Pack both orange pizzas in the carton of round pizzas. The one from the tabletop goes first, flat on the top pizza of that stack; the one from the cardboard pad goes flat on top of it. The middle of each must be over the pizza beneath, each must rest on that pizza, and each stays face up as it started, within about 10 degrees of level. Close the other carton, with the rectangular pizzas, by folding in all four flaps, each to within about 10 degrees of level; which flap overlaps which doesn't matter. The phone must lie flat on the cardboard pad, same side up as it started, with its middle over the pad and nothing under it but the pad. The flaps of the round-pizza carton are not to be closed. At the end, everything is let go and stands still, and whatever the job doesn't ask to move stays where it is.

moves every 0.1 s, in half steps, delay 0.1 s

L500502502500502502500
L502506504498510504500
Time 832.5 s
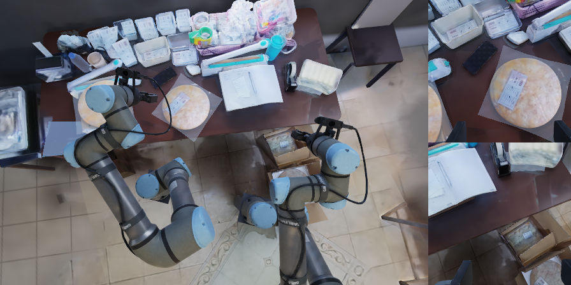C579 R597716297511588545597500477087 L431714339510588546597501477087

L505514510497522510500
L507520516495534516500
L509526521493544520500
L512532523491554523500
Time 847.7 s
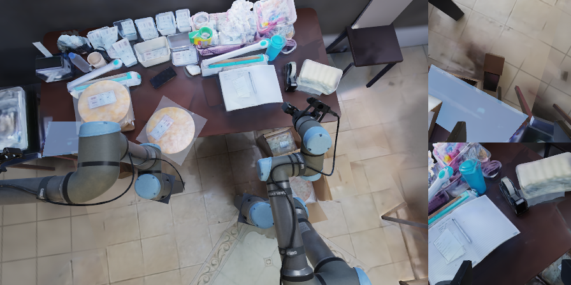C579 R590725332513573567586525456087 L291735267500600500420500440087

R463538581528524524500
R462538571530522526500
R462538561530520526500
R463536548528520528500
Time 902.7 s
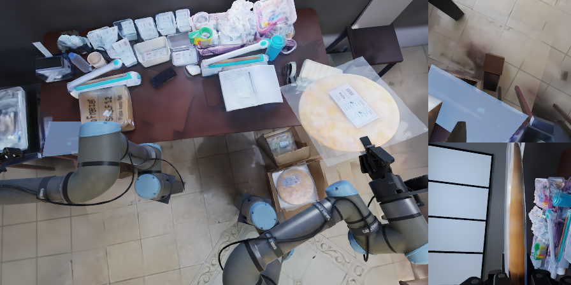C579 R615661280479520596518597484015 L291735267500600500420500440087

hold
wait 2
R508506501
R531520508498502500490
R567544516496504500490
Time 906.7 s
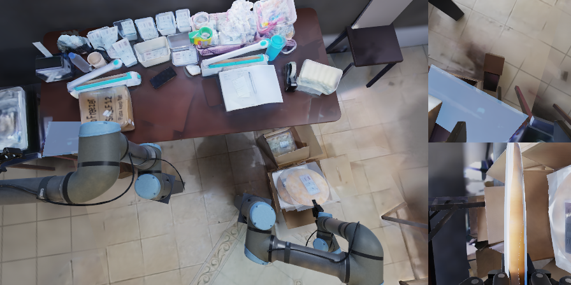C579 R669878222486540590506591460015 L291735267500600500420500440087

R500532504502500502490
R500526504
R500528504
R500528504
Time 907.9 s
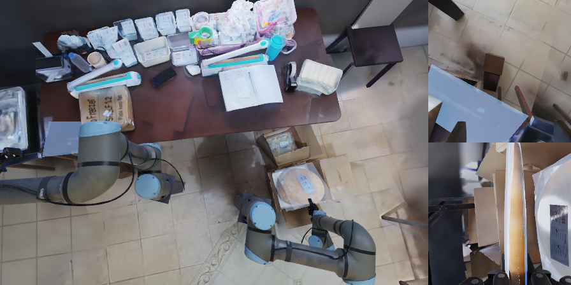C579 R670895223486538592506593462015 L291735267500600500420500440087

R498528504
R500528504502500500490
R500532504
R500532504
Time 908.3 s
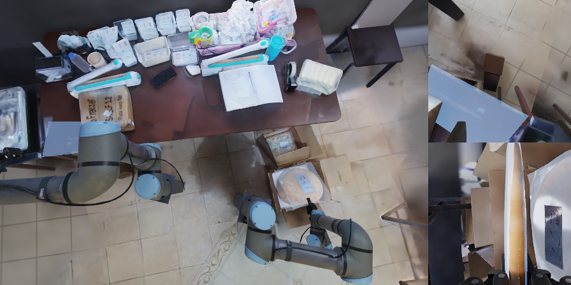C579 R670900224487537592506593463015 L291735267500600500420500440087

R500528502502500502490
R500526502
R500526502
R498526502502500500490
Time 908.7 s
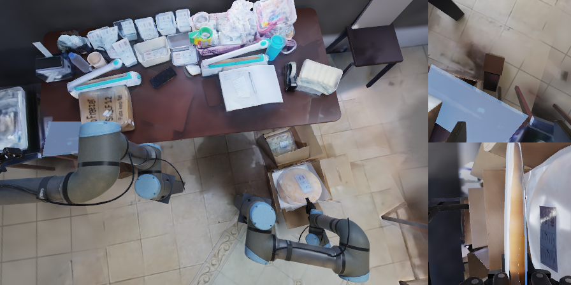C579 R670905224486536592505593464015 L291735267500600500420500440087

R500524502
R498522502
R500520502
R500514502502500500490
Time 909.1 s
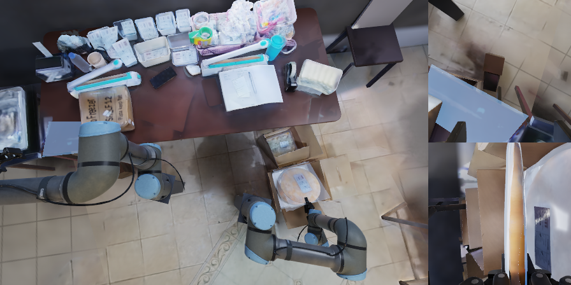C579 R669909224486536592505593465015 L291735267500600500420500440087

R500512502
R500512500
R500514500
R500512500502498500490
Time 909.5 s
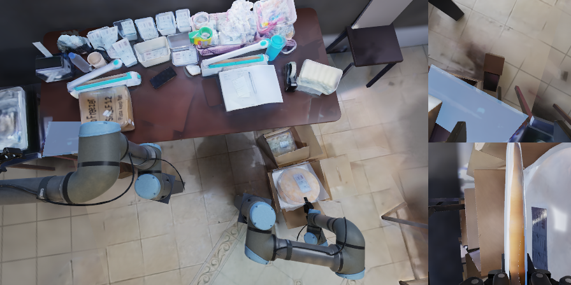C579 R670912225486535593505594466015 L291735267500600500420500440087

R498512500
R500510500
R500510500
R500508500
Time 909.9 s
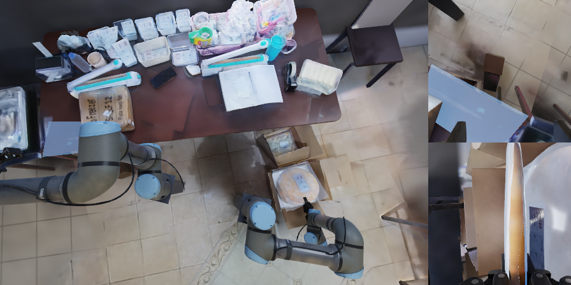C579 R670914225486534593506594466015 L291735267500600500420500440087

R498508500
R498506500
R500506500502500502490
R500506500
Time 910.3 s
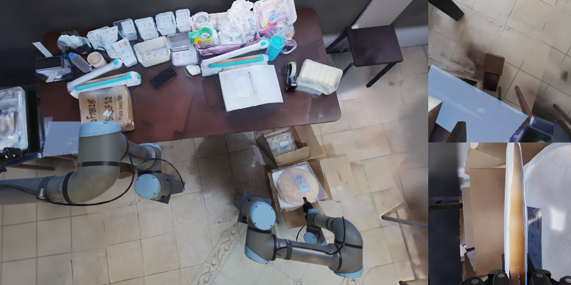C579 R669915225485534593505594467015 L291735267500600500420500440087

R500506500
R500506500
R500504500
R500506500
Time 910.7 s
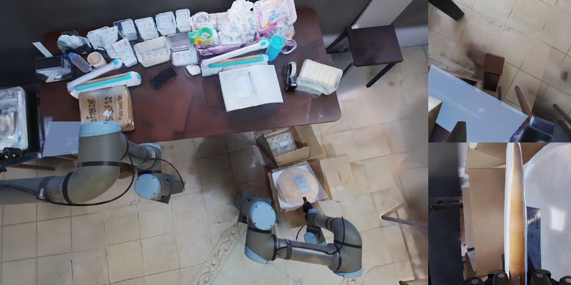C579 R670916225485533593505594467015 L291735267500600500420500440087

R500506500
R500506500
R500504500
R498504500
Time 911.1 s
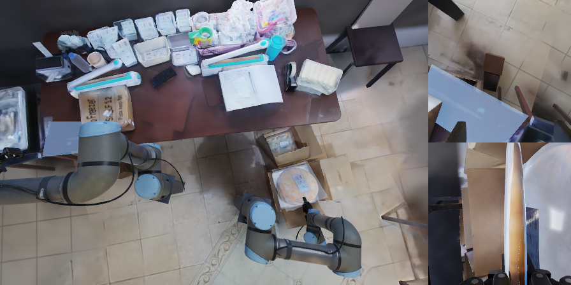C579 R670917225485533593505594467015 L291735267500600500420500440087

hold
hold
hold
hold
R500500500502500500517
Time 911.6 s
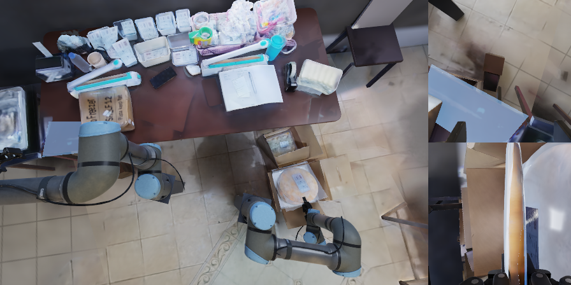C579 R669917225485533593505594467015 L291735267500600500420500440087

R500500500502500500517
R500500500500502500517
R500502500500500500509
hold
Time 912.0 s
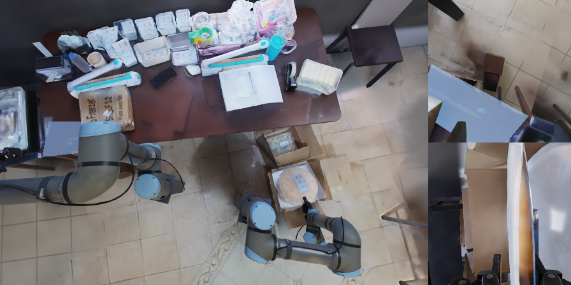C579 R670917225486533593504595468032 L291735267500600500420500440087

hold
hold
hold
hold
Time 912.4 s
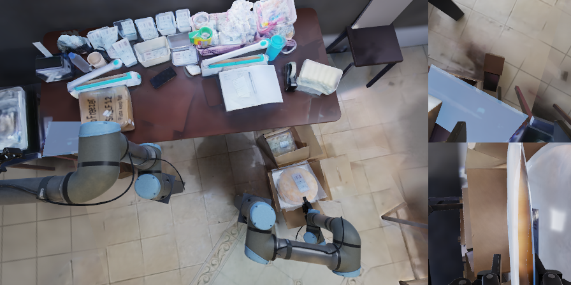C579 R670917225486532594505595468032 L291735267500600500420500440087

hold
hold
R500500500500500500512
R500500500500500500512
R500510502488500499529
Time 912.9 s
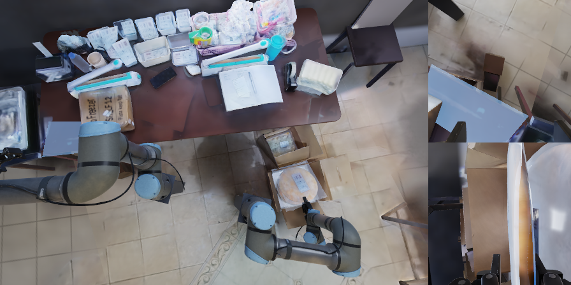C579 R670917225485532594505595468043 L291735267500600500420500440087

R500518502478500495518
R498526502472500496532
R504526502474500496520
R504528502478500497521
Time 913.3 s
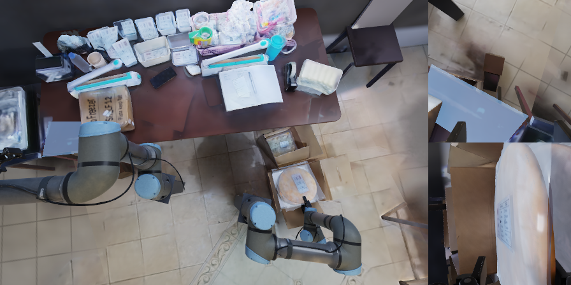C579 R669922225487546588507589454073 L291735267500600500420500440087

R502530502480500497509
R498524500488500497505
R498524500488500497505
R500528500486500499505
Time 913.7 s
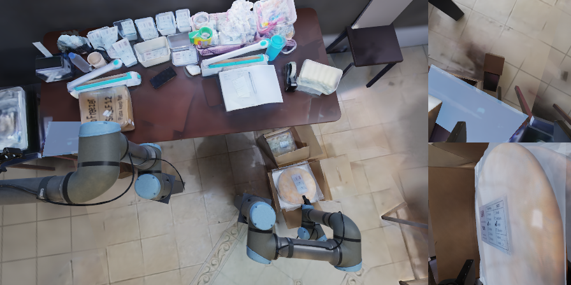C579 R670926225488555583509584446082 L291735267500600500420500440087

R500524502488500499505
R500526500488500499500
R500526500488500497500
R500526500488500499500
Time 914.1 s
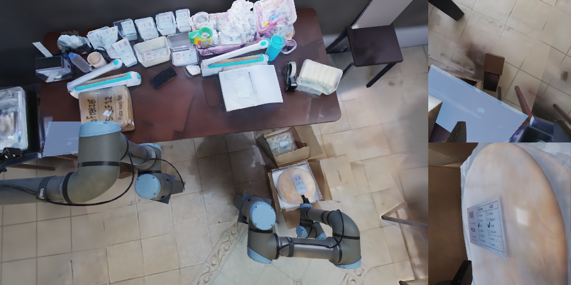C579 R669932224488562577509578438087 L291735267500600500420500440087

R501510492
R503500480
R506494472
R512492471
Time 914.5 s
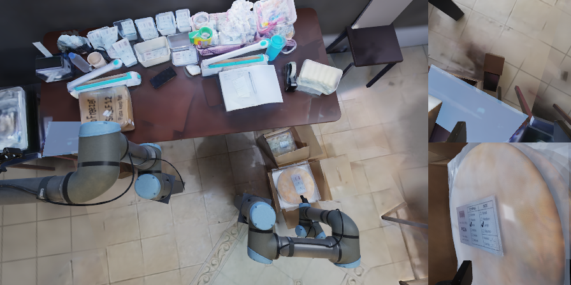C579 R669933222488564576509577437087 L291735267500600500420500440087

R510490473
R510490473
R508484475
R509480477
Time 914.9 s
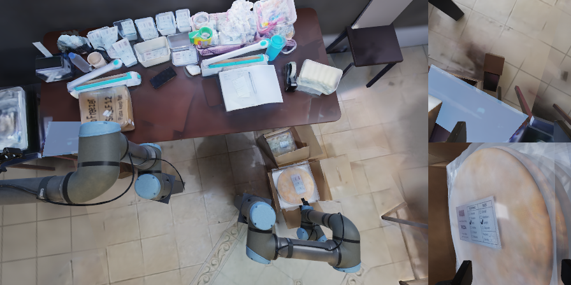C579 R670932217488564576509577437087 L291735267500600500420500440087

R509472479
R507470482
R505476488
R505478490500500500481
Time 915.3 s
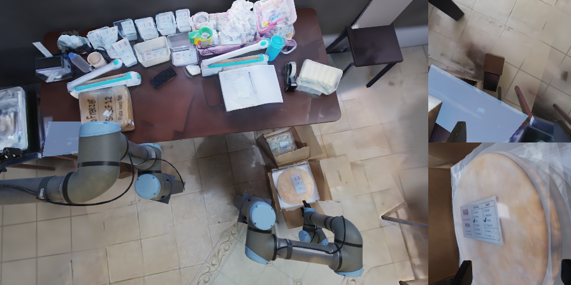C579 R671927214488564576509577437087 L291735267500600500420500440087

R505474488500500500481
R505476490500500500482
R505476490500500498463
R503474492500500498465
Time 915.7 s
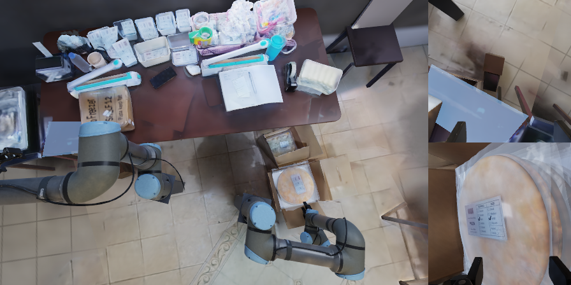C579 R671924212488564576509577437067 L291735267500600500420500440087

R503476492500500498467
R504474494500500500460
R505472492500500500463
R505474492500500500467
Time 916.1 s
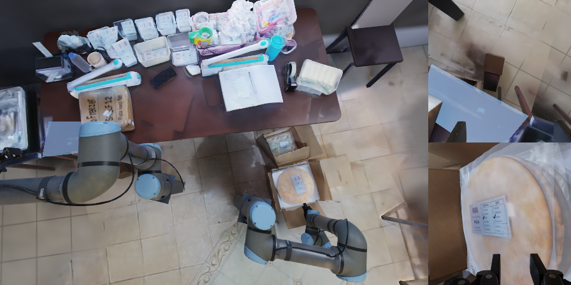C579 R671919211488564576509577437017 L291735267500600500420500440087

R504488496500500500482
R502496500
R504496500
R504496500
